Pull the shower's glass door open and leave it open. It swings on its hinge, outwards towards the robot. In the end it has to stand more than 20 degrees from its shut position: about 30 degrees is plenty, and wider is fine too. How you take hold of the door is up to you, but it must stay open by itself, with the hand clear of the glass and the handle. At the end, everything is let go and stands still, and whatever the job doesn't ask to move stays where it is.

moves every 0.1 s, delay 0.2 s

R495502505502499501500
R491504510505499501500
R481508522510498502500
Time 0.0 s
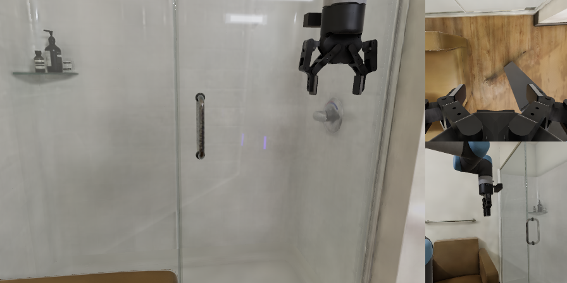C514 R561512395502600500600498509085

R472513532515497503500
R460519544521496505500
R451523554526495506500
R444526561529494507500
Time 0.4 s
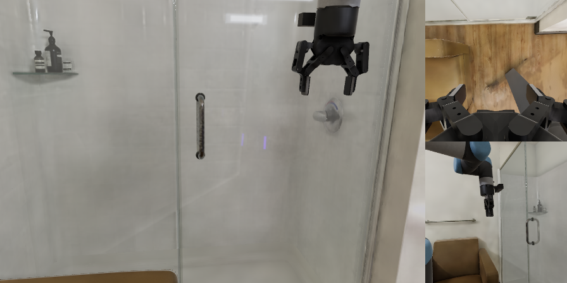C514 R555515403499599512599500511085

R440527565531493507500
R438528566532493508500
R438528567533493508500
R438528566533493508500
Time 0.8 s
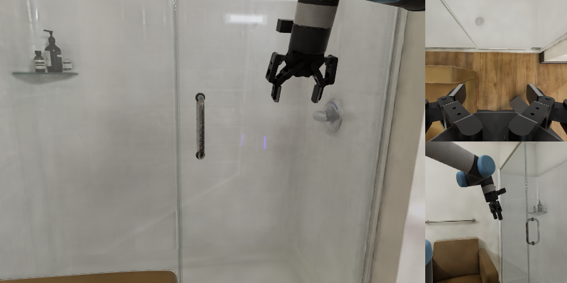C514 R543520417493594533599502516085

R438528566533493508500
R438528566533493508500
R438528566533493508500
R438528566533493507500
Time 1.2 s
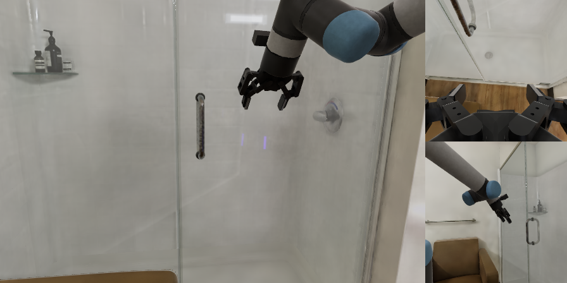C514 R526526437483578560597503523085

R438528565533493507500
R443526561531494507500
R447524556528494506500
R458520544523495505500
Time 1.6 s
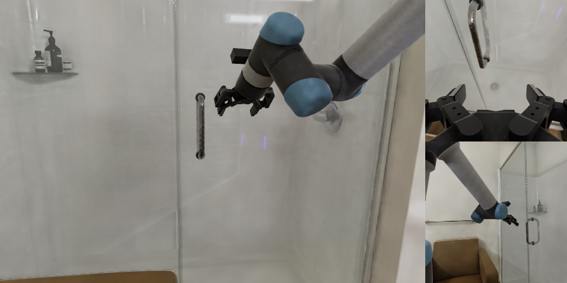C514 R511532453475558578596502530085

R466517535518496504500
R478512522512498503500
R486509513507499501500
R493506506504499501500
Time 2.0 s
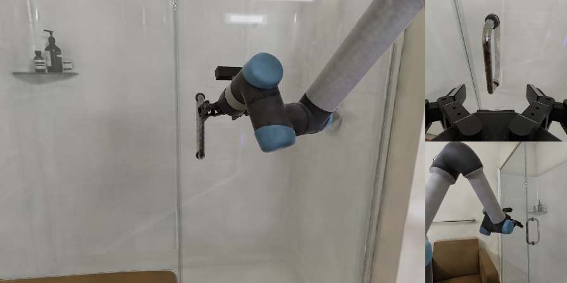C514 R502536463470543585594501533085

R496504502
R498503500
R499502500
R499502499
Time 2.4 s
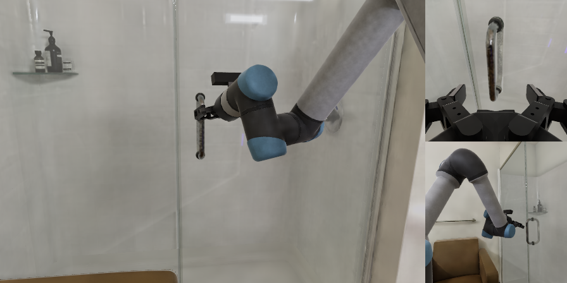C514 R501536464470540586594500533085

hold
hold
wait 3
R497504505500500499488
R494507509500500499488
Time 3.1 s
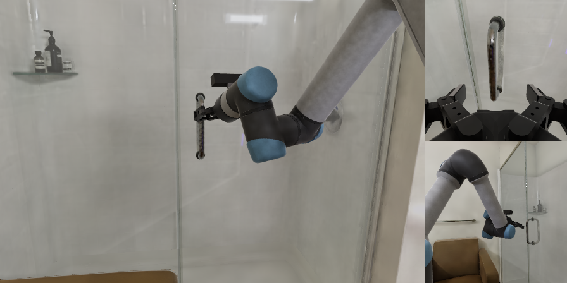C514 R501537464469540586594500534085

R488514519500500500478
R484519527500500500478
R481522534500501500478
R481524540500501500480
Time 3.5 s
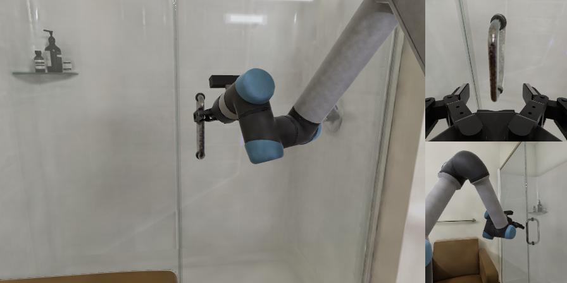C514 R498540467469541586594500534069

R483522541500501500481
R485521540500501500483
R488517535500500500486
R490515531500500500487
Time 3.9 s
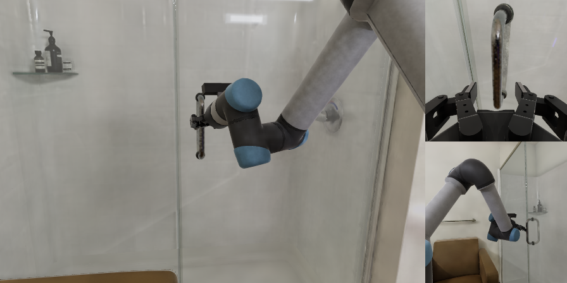C514 R494544475469541586594500534053

R494511525500500500486
R496508519500500500487
R498506514500501500485
R499504510500501500486
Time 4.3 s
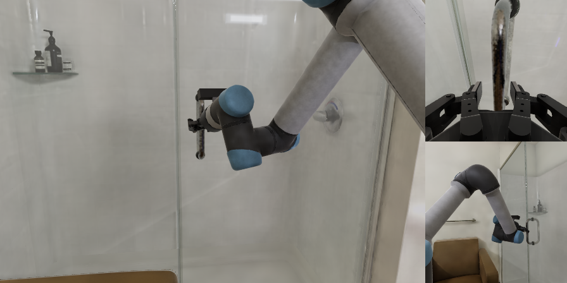C514 R491548482469540586594500534037

R500503508500501500486
R501502507500501500487
R502501505500501500487
R502501503500500500488
